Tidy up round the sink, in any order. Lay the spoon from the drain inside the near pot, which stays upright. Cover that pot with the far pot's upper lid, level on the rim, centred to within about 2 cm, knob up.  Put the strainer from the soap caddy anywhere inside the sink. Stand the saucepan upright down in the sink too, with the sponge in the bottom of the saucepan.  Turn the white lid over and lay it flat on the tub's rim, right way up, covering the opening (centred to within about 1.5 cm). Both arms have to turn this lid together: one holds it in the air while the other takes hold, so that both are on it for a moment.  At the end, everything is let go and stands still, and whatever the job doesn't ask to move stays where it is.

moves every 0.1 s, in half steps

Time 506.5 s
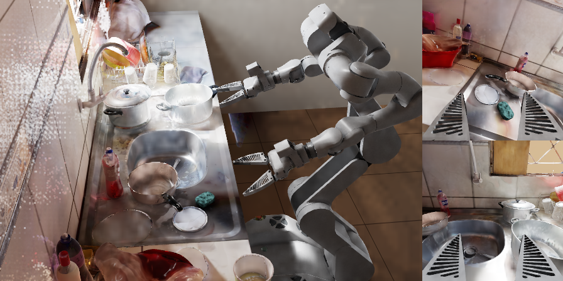C534 R510758715407536491490498599119e671711711 L525764585409539490476468591119e683709619

R479516490507490495500
R458534477513480489500
R424550459520468482500
R401562449527458477500
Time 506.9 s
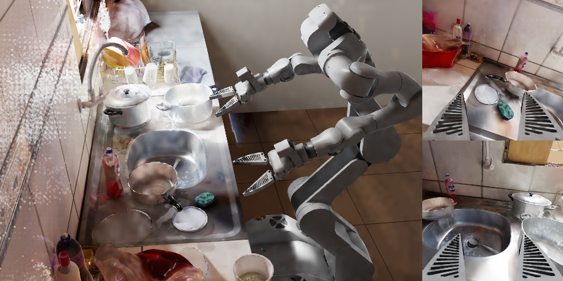C534 R501769709415548481473490596119e657729721 L525764585409539490476468591119e683709619

R383564445531452475500e261670642
R375562446533450477500
R378562454535450478495
R386568459537448476495
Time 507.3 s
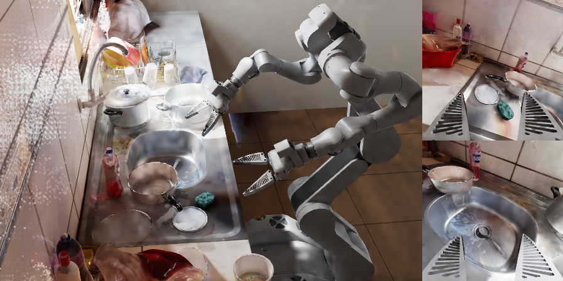C534 R482787696437570465438482576115e609748746 L525764585409539490476468591119e683709619

R396568478539448474484
R400564495539450476486
R408556512539452478471
R412548514537450478478
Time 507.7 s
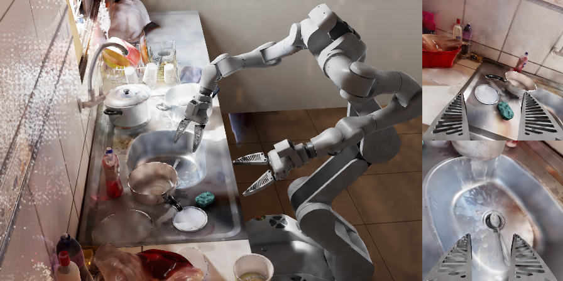C534 R472807690470589467410486542079e568737757 L525764585409539490476468591119e683709619

R413554521534452480468e341428464
R418562515532452481479e359448428
R429564504521466490483
R449572490513478495495
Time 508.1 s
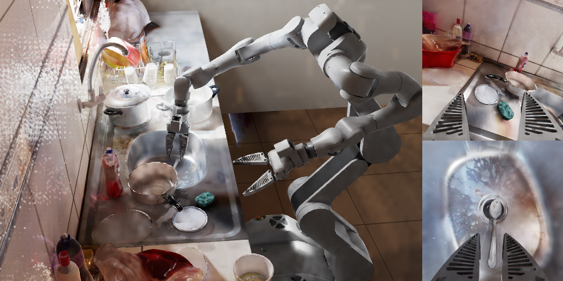C534 R461824694490598480401493513046e546729747 L525764585409539490476468591119e683709619

R481576490506490497500
R491560489
R498534496
R506516499
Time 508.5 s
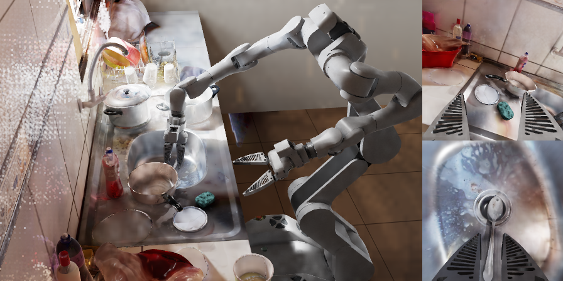C534 R459834692492598481401494510044e544731739 L525764585409539490476468591119e683709619

R502506500
R502504502
R502504502
hold
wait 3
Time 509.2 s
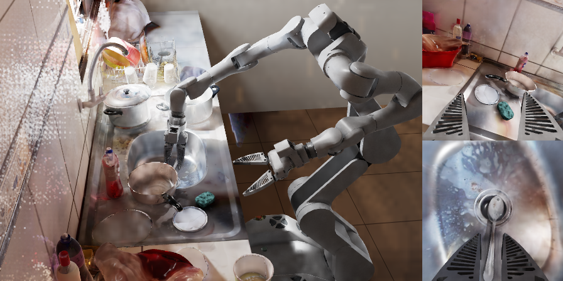C534 R460834692492598481401494510044e544732739 L525764585409539490476468591119e683709619

R497512508500510500482
R494524513500522498482
R499524508498518498488
R502518496498508498500
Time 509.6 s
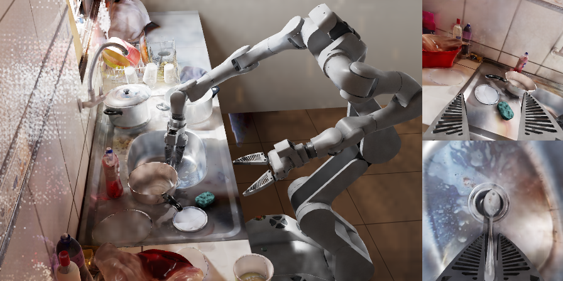C534 R459839695490598483402493518023e544733737 L525764585409539490476468591119e683709619

R503512494
R501504492
R501502494
R501502494
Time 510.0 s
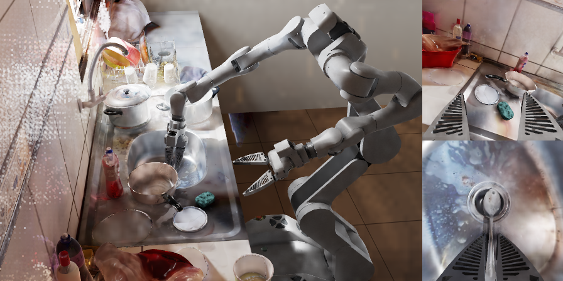C534 R459840695490598483402494519022e544734736 L525764585409539490476468591119e683709619

R501500494
R500500500
hold
R500498500
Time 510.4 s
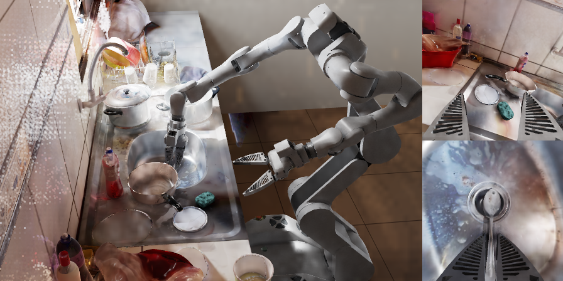C534 R459840695491598483402494519022e544734736 L525764585409539490476468591119e683709619

R502496500
R502496498
hold
hold
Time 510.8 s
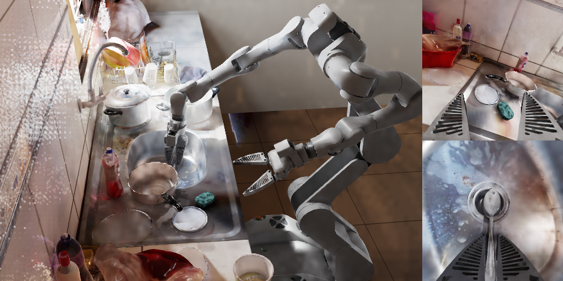C534 R459839695490598483402494519022e545734737 L525764585409539490476468591119e683709619

R502500498498504500479
R502500498498504500479
R500498500500502500493
R500498500500500500493
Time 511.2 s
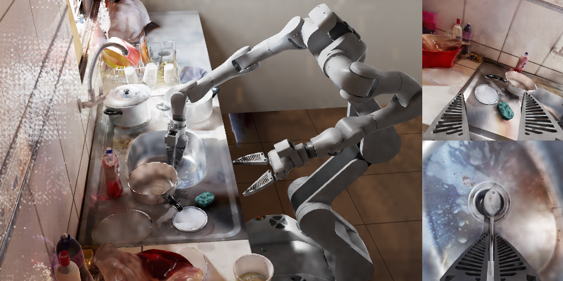C534 R459840695490598482402494520008e545734737 L525764585409539490476468591119e683709619

R500498500500500500493
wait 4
R500474500
R500448500
R496408504498504502493
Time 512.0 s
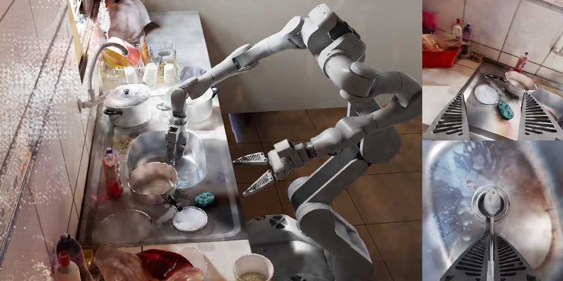C534 R460832694491598482402494520008e545732741 L525764585409539490476468591119e683709619

R493380507498506502493
R494366513496508502493
R494360515494512503493
R496362522494516503493
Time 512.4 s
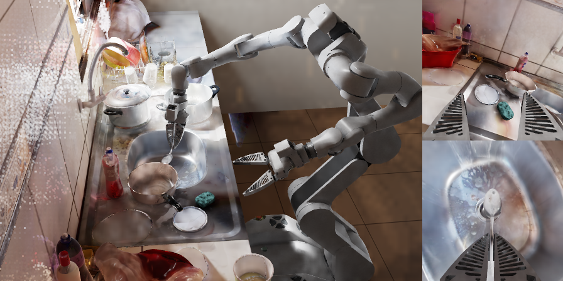C534 R460806696489597479404495527008e543723750 L525764585409539490476468591119e683709619

R500364522494516503493
R498364522491516505493e492434549
R500362522491516505493e491428547
R495364544493518505493
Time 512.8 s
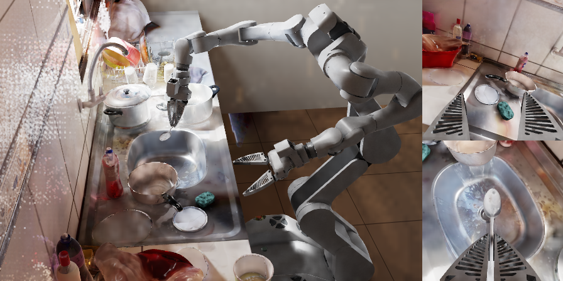C534 R462779700485595474408496538008e543712760 L525764585409539490476468591119e683709619

R500368552491520505493
R515400584492522503493
R524430609492522503493
R534478631492522501493e596456579
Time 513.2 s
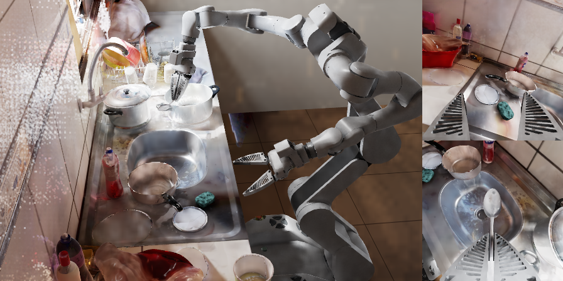C534 R464759716478592469414497551008e552703771 L525764585409539490476468591119e683709619

R539512639494520501493e614448577
R538522649496520502493
R546536650496518498493
R556552647493516493493e597534517
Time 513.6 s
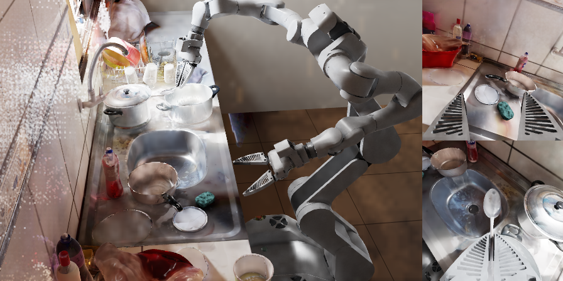C534 R467756737470589467421495561008e569697781 L525764585409539490476468591119e683709619

R567556658491518493493e594562506
R565556656493518493493e586560506
R568560644493518491493e576550504
R558558595497514490493e552530504
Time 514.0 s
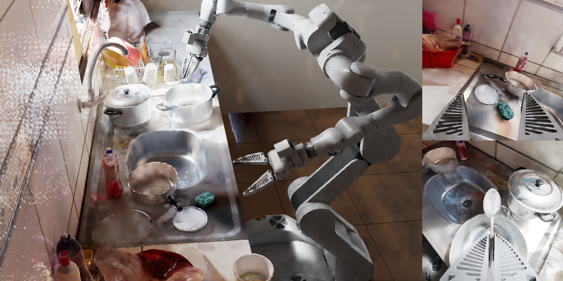C534 R473760759467588466426499568008e580704781 L525764585409539490476468591119e683709619

R537548532499506490493
R508514505
R502504504
hold
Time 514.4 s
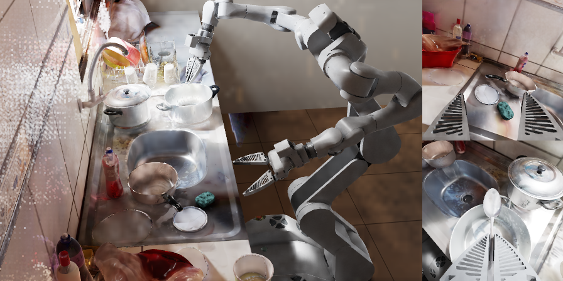C534 R476763761469589466428501569008e582705782 L525764585409539490476468591119e683709619

hold
hold
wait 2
R500528500
R500556498502498500493
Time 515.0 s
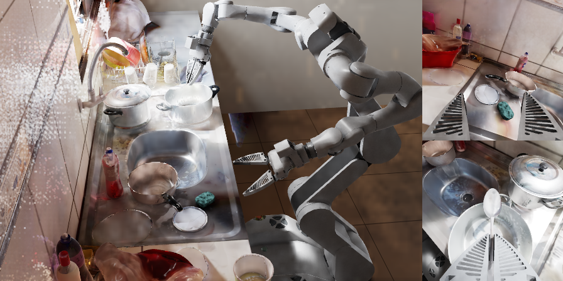C534 R476767761469589467427501569008e583707781 L525764585409539490476468591119e683709619

R502578498
R498586496
R496580498
R494568497
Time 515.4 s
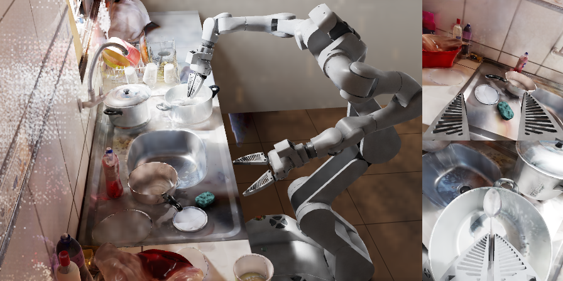C534 R477785761470590467427501568008e585713780 L525764585409539490476468591119e683709619

R494554497
R494544497
R494520499498500502523
R494504501500500502523
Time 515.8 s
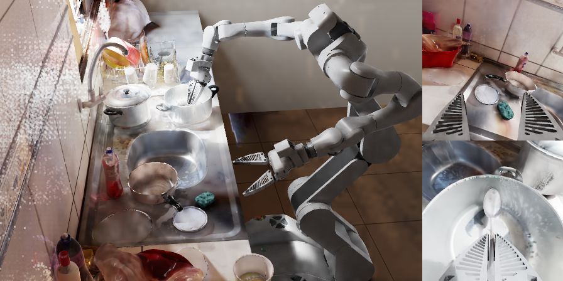C534 R477792761470589466427501568019e586716779 L525764585409539490476468591119e683709619

R496498502500500502518
R496498502
R498498502
R498498502
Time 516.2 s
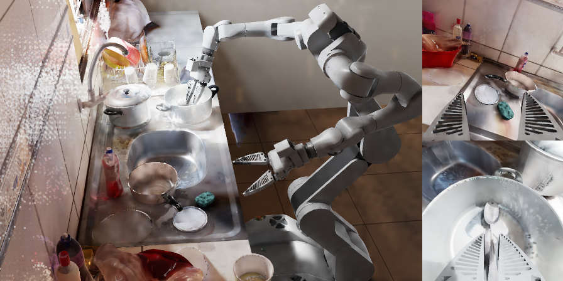C534 R476792760469589466426501568028e586716779 L525764585409539490476468591119e683709619

hold
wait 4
R496472502500504504500
R492446501497510506500
R488418497495518509500
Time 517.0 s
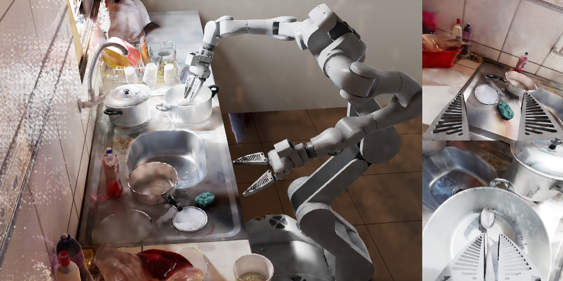C534 R473782762463587467430497572028e587716779 L525764585409539490476468591119e683709619

R481394492492524513500
R450404478490534521507
R419418473487542529507
R387440465484544534510
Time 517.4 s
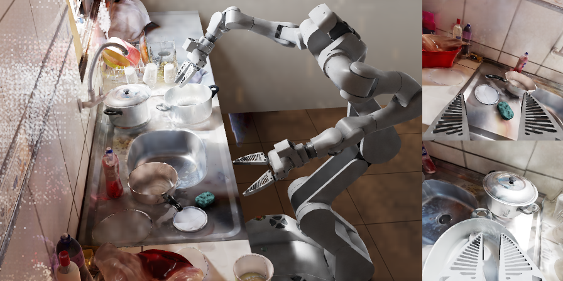C534 R461765760441577476453491588035e585724773 L525764585409539490476468591119e683709619

R370466457482546534508
R361476450480546536511
R357476446480544538508e433594360
R363484450482542536510e442572355
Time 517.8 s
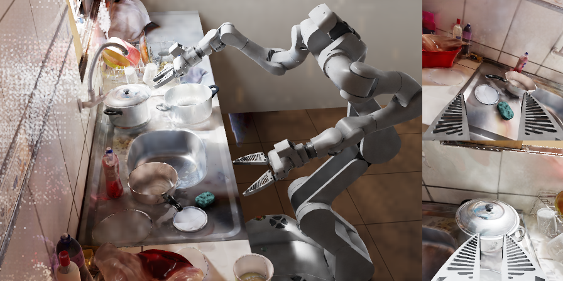C534 R434762755419558495487492599048e574744750 L525764585409539490476468591119e683709619

R367484449482540534507
R396488460485532526507
R424488463488520519500
R460492479495510509500
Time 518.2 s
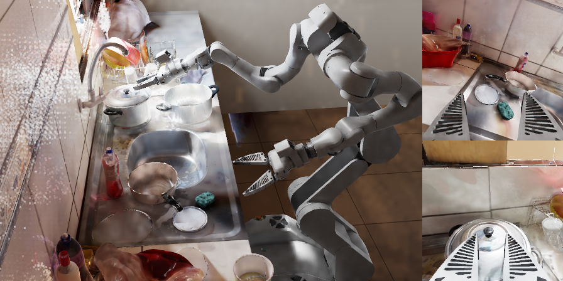C534 R416762750411545508509499600055e567750729 L525764585409539490476468591119e683709619

R483492486
R495494493
R497496494
R497496494
R497496494
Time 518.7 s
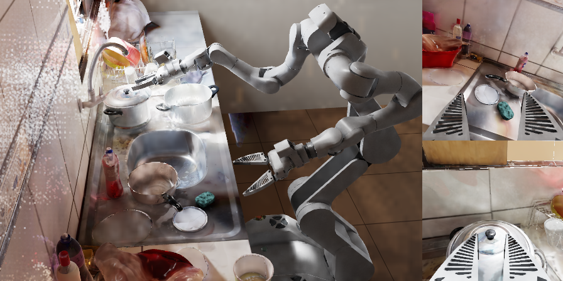C534 R415761749411544509509500600055e566750727 L525764585409539490476468591119e683709619

R496496496
hold
hold
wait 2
R484510500
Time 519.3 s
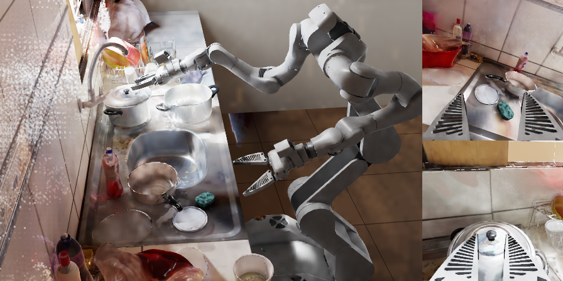C534 R414761748411544508509500600055e565750727 L525764585409539490476468591119e683709619

R468520502
R455526503498498502495
R449526504498498502495
R457524505500500500491
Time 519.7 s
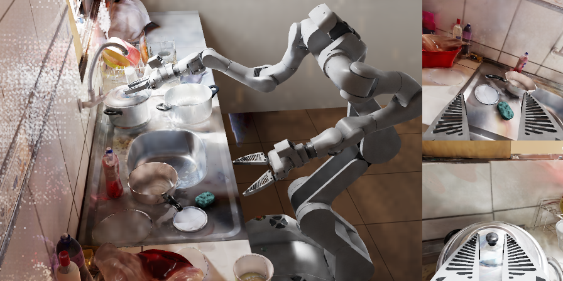C534 R406767749410544508509500600048e561748727 L525764585409539490476468591119e683709619

R465518504500500500494
R480508502500500500468
R494500501500500500471
R498498500500500500486
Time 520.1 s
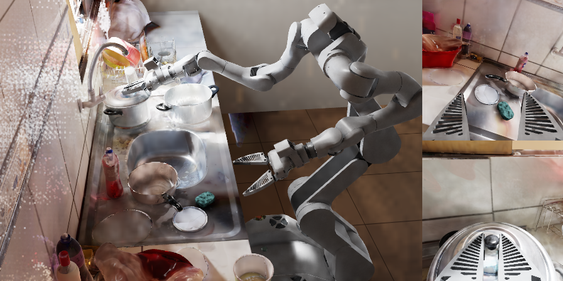C534 R402769749410544508509500600029e558747726 L525764585409539490476468591119e683709619

R500498500500500500486
R500500500500500500486
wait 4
R500476500
R502450500
R537442508
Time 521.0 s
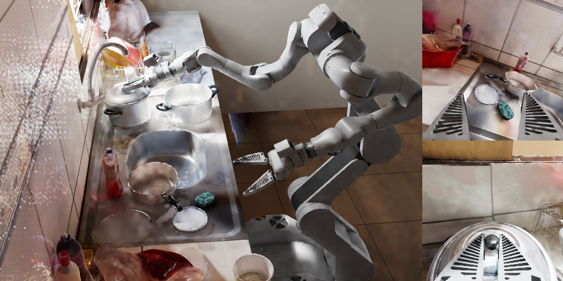C534 R403762749410544508509500600029e559747727 L525764585409539490476468591119e683709619

R573448514
R613482517
R637506517
R649520517
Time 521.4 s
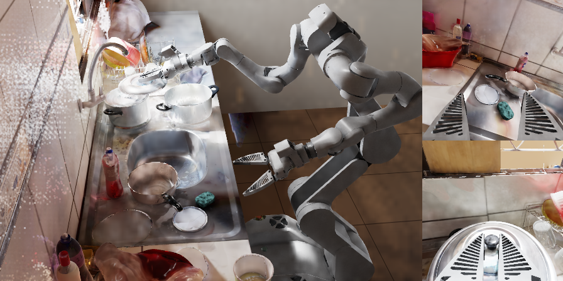C534 R425755754410542509509500600029e573752730 L525764585409539490476468591119e683709619

R651522515
R650524513
R648526512
R644536512e658498508
